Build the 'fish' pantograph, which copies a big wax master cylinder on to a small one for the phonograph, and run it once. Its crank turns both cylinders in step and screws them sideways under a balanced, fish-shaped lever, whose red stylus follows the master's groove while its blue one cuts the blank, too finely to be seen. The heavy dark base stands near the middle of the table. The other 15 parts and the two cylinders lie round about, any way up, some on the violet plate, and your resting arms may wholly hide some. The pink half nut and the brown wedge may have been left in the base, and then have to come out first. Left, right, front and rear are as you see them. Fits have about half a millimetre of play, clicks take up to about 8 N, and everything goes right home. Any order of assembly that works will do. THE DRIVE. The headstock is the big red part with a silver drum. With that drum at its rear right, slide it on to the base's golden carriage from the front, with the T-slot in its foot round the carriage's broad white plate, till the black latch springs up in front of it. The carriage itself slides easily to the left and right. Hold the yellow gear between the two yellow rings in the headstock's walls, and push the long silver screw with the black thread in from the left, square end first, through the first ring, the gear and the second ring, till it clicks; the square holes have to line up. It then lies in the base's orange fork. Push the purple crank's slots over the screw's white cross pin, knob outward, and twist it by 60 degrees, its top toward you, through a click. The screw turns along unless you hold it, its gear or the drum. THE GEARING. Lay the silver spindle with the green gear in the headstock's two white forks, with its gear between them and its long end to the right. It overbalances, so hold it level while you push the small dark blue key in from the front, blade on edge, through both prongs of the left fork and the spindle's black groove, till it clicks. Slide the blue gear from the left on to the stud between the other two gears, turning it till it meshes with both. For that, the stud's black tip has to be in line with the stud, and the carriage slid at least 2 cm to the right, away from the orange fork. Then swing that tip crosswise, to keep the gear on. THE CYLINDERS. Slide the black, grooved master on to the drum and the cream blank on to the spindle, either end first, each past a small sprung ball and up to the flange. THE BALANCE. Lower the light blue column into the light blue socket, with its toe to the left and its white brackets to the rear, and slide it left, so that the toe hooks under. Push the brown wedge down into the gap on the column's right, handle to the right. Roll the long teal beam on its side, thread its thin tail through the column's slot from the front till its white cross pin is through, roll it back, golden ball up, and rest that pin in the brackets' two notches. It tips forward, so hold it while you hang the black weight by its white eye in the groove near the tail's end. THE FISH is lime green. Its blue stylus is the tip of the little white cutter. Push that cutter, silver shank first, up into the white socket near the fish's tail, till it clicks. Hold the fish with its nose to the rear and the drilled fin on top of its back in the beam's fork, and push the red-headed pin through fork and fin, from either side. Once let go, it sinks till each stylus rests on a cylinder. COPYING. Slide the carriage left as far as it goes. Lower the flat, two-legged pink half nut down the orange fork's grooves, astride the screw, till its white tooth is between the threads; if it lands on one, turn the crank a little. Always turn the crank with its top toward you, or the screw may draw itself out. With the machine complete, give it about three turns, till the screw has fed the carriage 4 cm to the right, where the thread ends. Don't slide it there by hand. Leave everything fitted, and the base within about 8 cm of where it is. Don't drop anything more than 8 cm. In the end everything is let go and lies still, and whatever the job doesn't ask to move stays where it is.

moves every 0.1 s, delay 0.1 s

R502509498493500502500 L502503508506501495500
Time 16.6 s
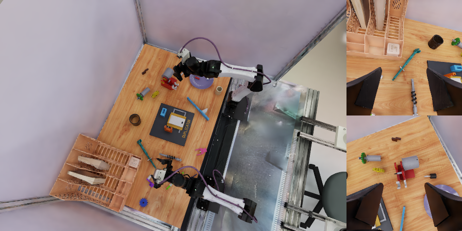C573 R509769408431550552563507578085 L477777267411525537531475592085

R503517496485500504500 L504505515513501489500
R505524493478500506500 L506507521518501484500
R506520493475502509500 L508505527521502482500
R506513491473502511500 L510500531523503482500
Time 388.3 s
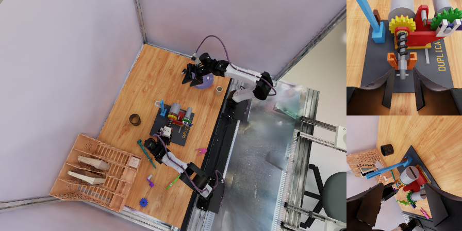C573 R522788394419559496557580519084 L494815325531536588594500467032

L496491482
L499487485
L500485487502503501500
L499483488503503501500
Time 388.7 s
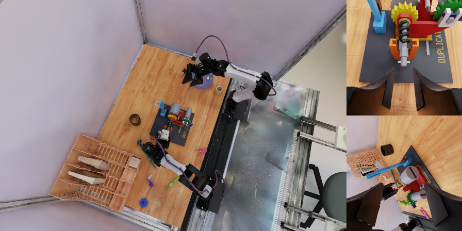C573 R522788394419559496557580519084 L492817319529539587595497470032

L499481491504503501500
L499479493505503501500
L498476494505503502500
L498475495506503502500
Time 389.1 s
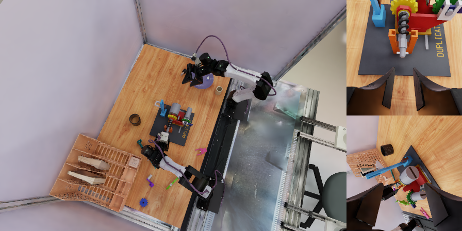C573 R522788394419559496557580519084 L491818316529540587595496470032

L499476497506503502500
L500478499506504501500
L501480501506504501500
L501480502505503501500
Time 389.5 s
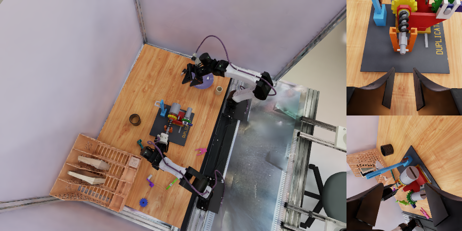C573 R522788394419559496557580519084 L491816314529540587595497470032

L501482502505503501500
L501482502505503500500
L500483502505502501500
L500487502504502501500
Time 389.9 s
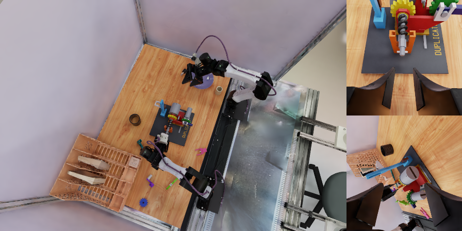C573 R522788394419559496557580519084 L491814314530538587595497468032

L501494501
hold
L500502500
L500503500
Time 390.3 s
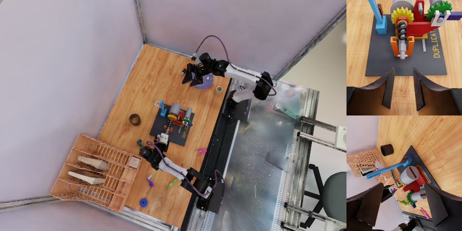C573 R522788394419559496557580519084 L491811315531536588594499467032

L500503500
L499503500
L499503500
L499503500
L499503500
L500503500
L499502500
L499502500
L499502499
L499503499499499499500
L499502499
L499502499
L499502499
L499502499
L499502499
L499502499
L500502500
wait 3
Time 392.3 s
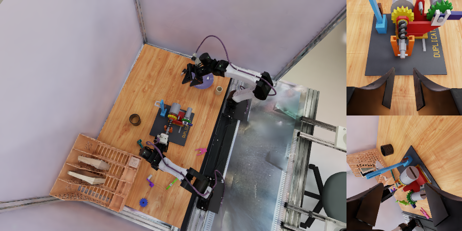C573 R522788394419559496557580519084 L491811314531536588594499467032

L490499488497496502537
L481496477494493503537
L473493466492490504528
L479492473494493505500
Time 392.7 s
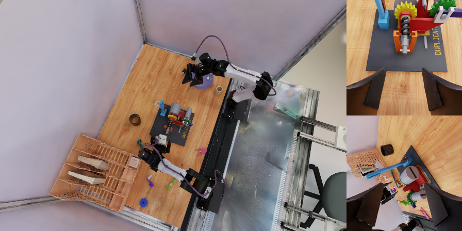C573 R522788394419559496557580519084 L487811311527538588596497472068

L485490471493494505500
L488488468492494506500
L484484462491493507500
L487483469493495507500
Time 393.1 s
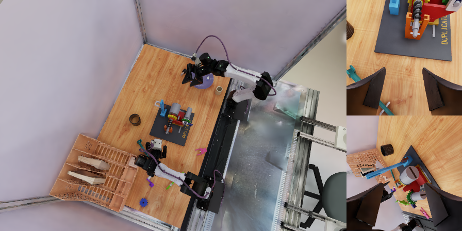C573 R522788394419559496557580519084 L481811302519545587598496481068

L490482467493495507500
L495484465492496506500
L495483457490495505500
L495483466492496505500
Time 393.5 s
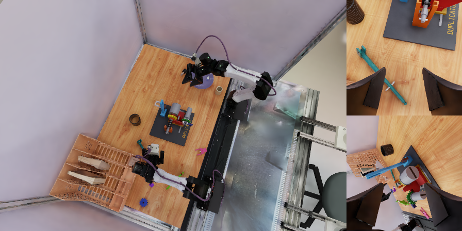C573 R522788394419559496557580519084 L476809292511551585599497488068

L496485465491496505500
L500490463489497504500
L498490456488495503500
L492493451486494504500
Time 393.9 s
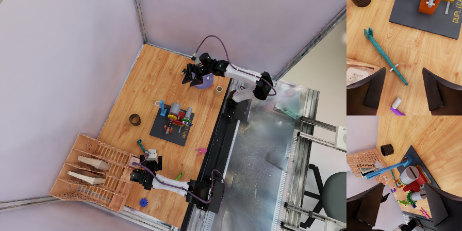C573 R522788394419559496557580519084 L473806282505558581600498495068

L490498452485494503500
L490503454484494503500
L489509455483494501500
L488515455482494499500
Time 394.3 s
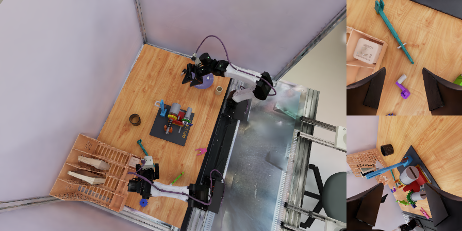C573 R522788394419559496557580519084 L468806268495568573600501505068

L486520455482494498500
L492517468486497498500
L494517466486497498500
L495515464486497498500
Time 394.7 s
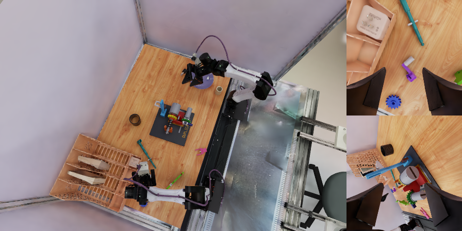C573 R522788394419559496557580519084 L463811256491578563599501513068

L491516457484495498500
L494513465487497498500
L496513464487497497500
L497513463486497497500
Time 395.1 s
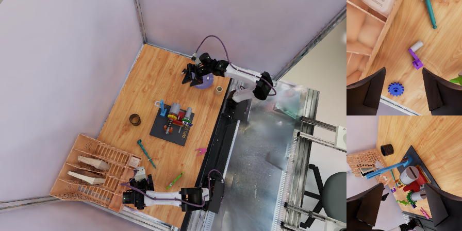C573 R522788394419559496557580519084 L460815246489584553598501520068

L496514456485496496500
L499511465488497497500
L501510467488498496500
L503508471489499496500
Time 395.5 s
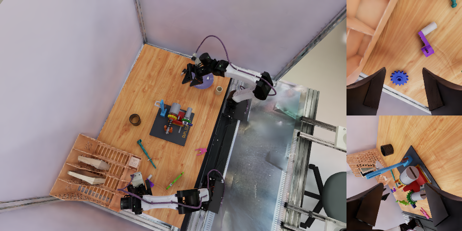C573 R522788394419559496557580519084 L457819235488590543597500526068

L502508471489499496500
L502508472490499496500
L504505479492500497500
L504503483493501497500
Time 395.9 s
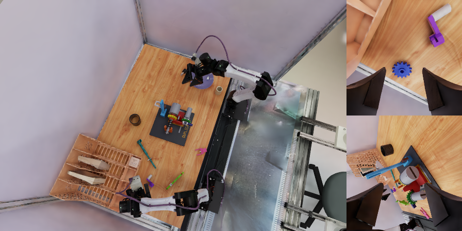C573 R522788394419559496557580519084 L456821228489593535596500529068

L505502486494502498500
L504503486494501497500
L505504485495501497500
L504504486495501497500
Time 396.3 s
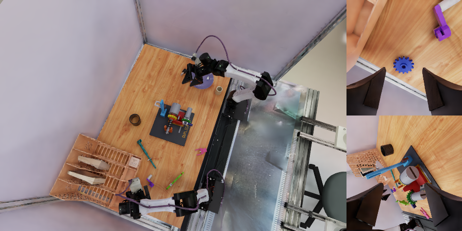C573 R522788394419559496557580519084 L456822225489594531595501531068

L505503486495501497500
L504502487495501497500
L504501490496502498500
L505501493496502498500
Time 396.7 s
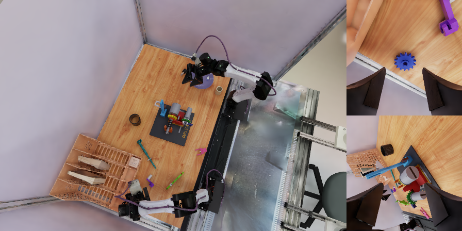C573 R522788394419559496557580519084 L456823222490595528595501532068

L505500495497503498500
L505500496497503498500
L505500497498503498500
L505500497498503498500
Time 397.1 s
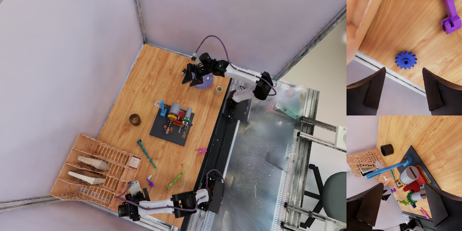C573 R522788394419559496557580519084 L456823221490596527595501532068

L505500498498502498500
L504500498
L502500499
hold
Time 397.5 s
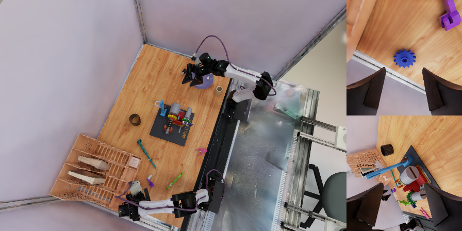C573 R522788394419559496557580519084 L457823220492596525595500531068

hold
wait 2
L500508500501501501500
L500516499
L501521499500502500500
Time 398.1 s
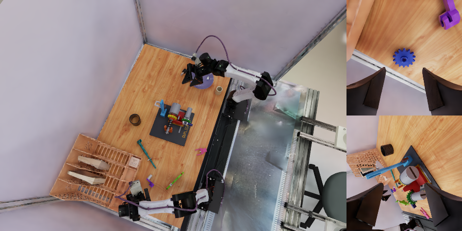C573 R522788394419559496557580519084 L457823220492597525595500530068

L503525499
L504525499
L504522499
L503517499
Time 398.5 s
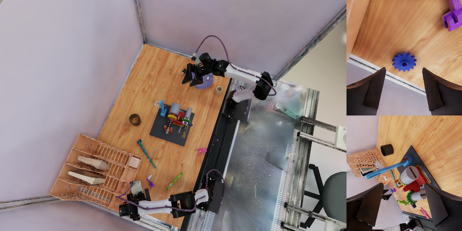C573 R522788394419559496557580519084 L457828220493597525596499528068

L503517499
L504517499
L505519499
L505518499
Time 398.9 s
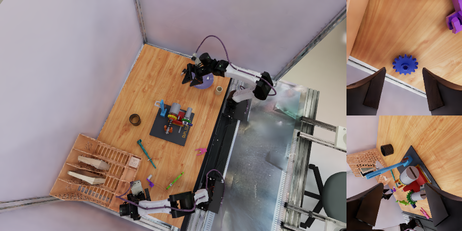C573 R522788394419559496557580519084 L457830220493597525596500528068

L505515499
L504512499
L505510499
L506510499
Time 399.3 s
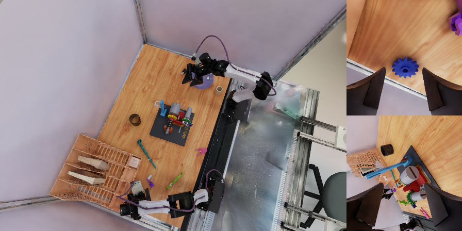C573 R522788394419559496557580519084 L457832220493597525596500528068

L506510499
L506510499
L505508499
L502504499
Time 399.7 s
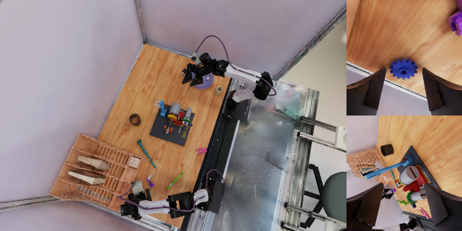C573 R522788394419559496557580519084 L458834220493597525596499528068

hold
hold
hold
hold
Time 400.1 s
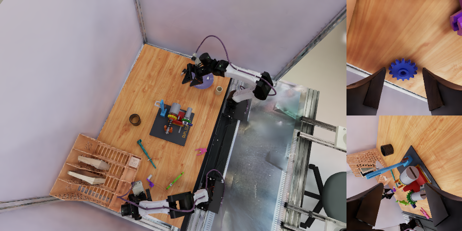C573 R522788394419559496557580519084 L458834219493597525596499529068

L501500501501501500460
L501500501501501500460
L501500501501500500460
L500500501500500500460
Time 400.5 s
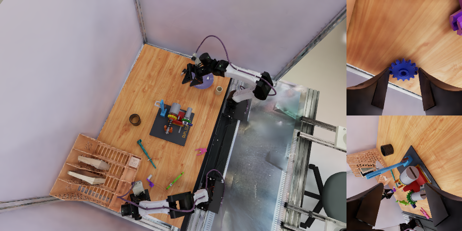C573 R522788394419559496557580519084 L458834219493597525596499528052

L500500501500500500460
L500500501500500500460
L500493501
L500486501
L500473501
L499460501
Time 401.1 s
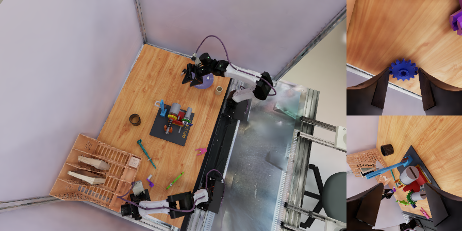C573 R522788394419559496557580519084 L459834219494597525596499528052

L498461500
L495465500500500503490
L497473500500500504490
L497477500500500504490
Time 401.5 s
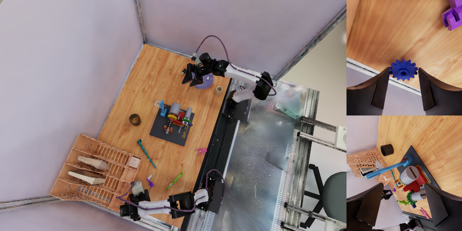C573 R522788394419559496557580519084 L459830219496597526596496528052

L494478500500500505490
L494478500500500505490
L494480500500500504490
L494486500500500503490
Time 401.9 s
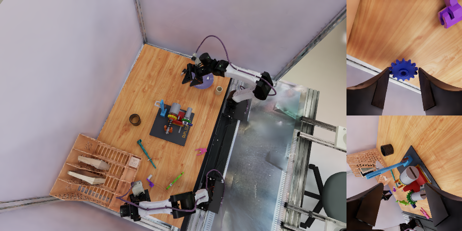C573 R522788394419559496557580519084 L459827219495597525596498528052

L497494501
hold
L501503501
L500503501
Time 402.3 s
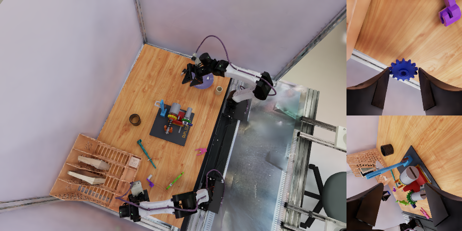C573 R522788394419559496557580519084 L458824219493597525596500528052

L500503501
L500503501
L500503501
L500503501
L500503500
L500503500
L500503500
R491498487502495500460 L499498514502503502490
R483495475504491500460 L498493528505506504490
R476492465506487501460 L498488541507508505490
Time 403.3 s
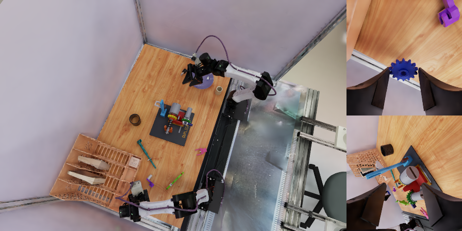C573 R521788393420559495557579520059 L458824220493596526596500528052

R479491471506489501479 L500488539506507505490
R480489474506491502484 L502484541507508506490
R481490473507492503494 L504483540507507506490
R479489466507489503500 L505482545508508506490
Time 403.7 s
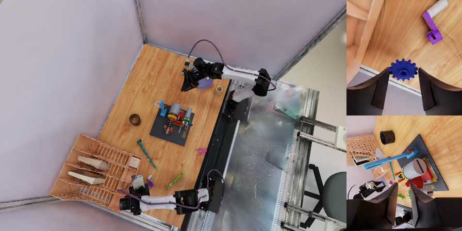C573 R516787382421560486554578530025 L457821230491594532598502520052

R482491471506491503500 L505485538507507505490
R483490472506492503500 L507485540508507505490
R484490470507492504500 L509485539508506504490
R483488463507490504500 L511484545509508504490
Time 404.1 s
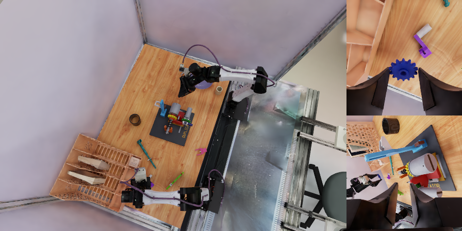C573 R511785371423560480550577539025 L458816241490591539599506511052

R486489469506491504500 L509485539508506504490
R487490471506493504500 L511485539509506504490
R489491469506493505500 L514485538509506503490
R488490461507491505500 L517483543510508504490
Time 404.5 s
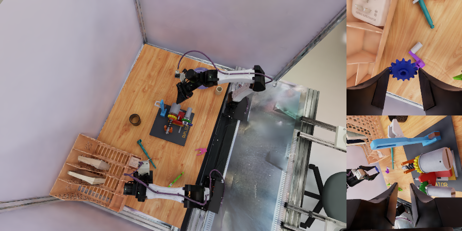C573 R508783360424560473544577547025 L461812252490588546600509503052

R489490467505492505500 L514485537509507503490
R490489468505493505500 L516484537510507503490
R492490468505493506500 L517484537510507503490
R493488460506491506500 L522483542511509502490
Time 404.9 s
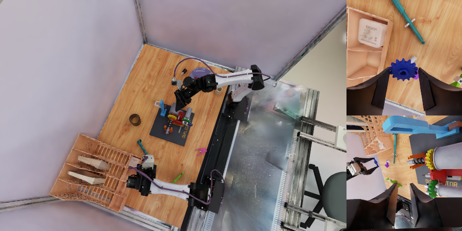C573 R507782348426559468537576554025 L464808262492584553599512496052

R494490466505492506500 L519485536509507502490
R495490467504493506500 L520484536510508502490
R496491467504494506500 L523485535510508501490
R498489460505492506500 L527483539511510501490
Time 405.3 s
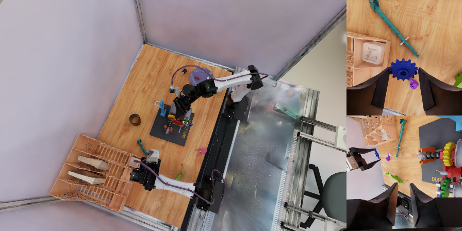C573 R507780336428558462529575559025 L469803272495580560598516488052

R497489466504493506500 L523485533510508501490
R498489470503494506500 L525484532510508501490
R499491474503496506500 L527484532511508501490
R500491469503495506500 L532482536511510500490
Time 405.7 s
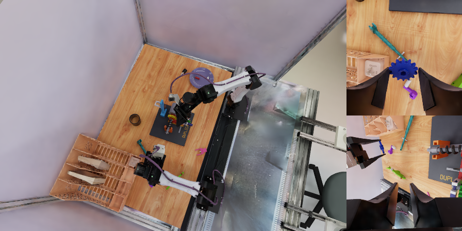C573 R508779325430557457522574563025 L476799281500575566596519480052

R500491473503495506500 L526485530510508500490
R499491477502496506500 L527484528510508500490
R498491482502497506500 L530485527511509499490
R499490479502497506500 L537483531511511499490
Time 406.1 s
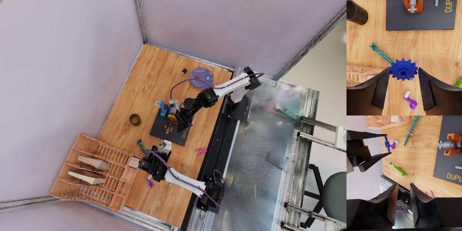C573 R510778317432557453516574566025 L483795289505569572594522472052

R499491481502497506500 L530485526510509499490
R498492488502499505500 L529485523510509499490
R495493496501500504500 L527488519509508498490
R494494499501501504500 L528489519508508498490
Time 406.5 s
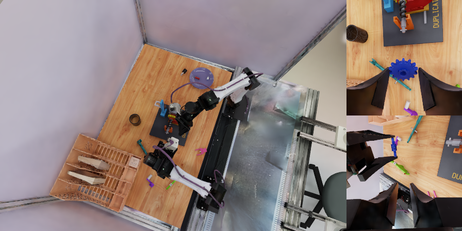C573 R511777312433556452513573567025 L491790296512564576590525465052

R495494499501501504500 L527489518508508498490
R495495499501501504500 L519492513506505499490
R496495499501501503500 L516494510505504498490
R497496498 L515496509505503498490
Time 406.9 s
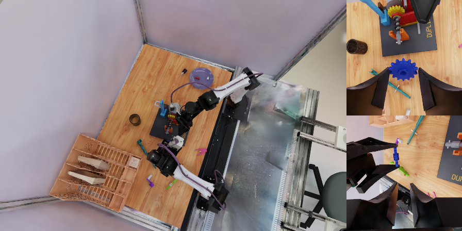C573 R510777312431555453512573567025 L497787300518560578588526460052

R498497498 L516496509505504498490
L516495509505504498490
L515494509505504498490
L515495509504504498490
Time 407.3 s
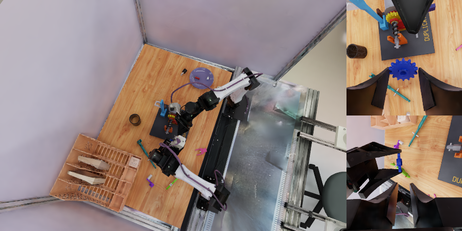C573 R509776312430554453511573567025 L500786301520558579587527458052

L515495509504503499490
L513496507504503499490
L510497505503502499490
L507498504503501498490
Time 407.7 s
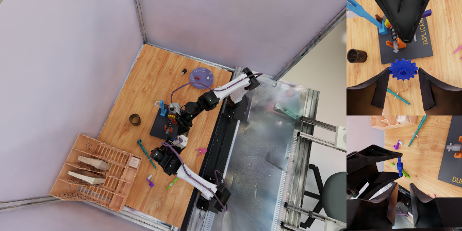C573 R509776312430554453511573567025 L502785303522556580586528456052

L505500504502501498490
L506500504
L505500504
L505501504
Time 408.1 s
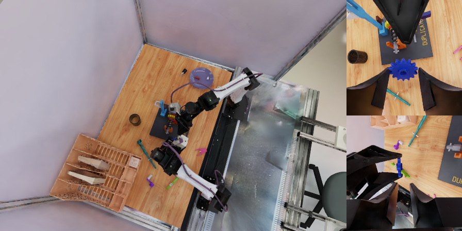C573 R509776312430554453511573567025 L503784303523556580586528456052

L504500503
L502499501
hold
hold
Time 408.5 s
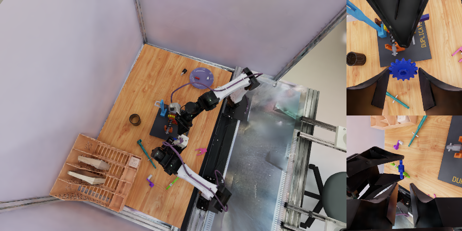C573 R509776312430554453511573567025 L504785304524554580586527456052

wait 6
R497505494
R494508490500499500500
R492509488
R491507489
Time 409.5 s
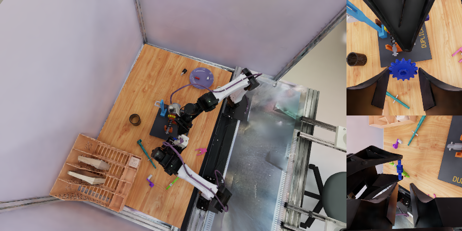C573 R509778310432556453512572568025 L504784304524554581586528456052

R490501491499500503500
R491498492498501504500
R492496495498501504500
R492497495498502503500
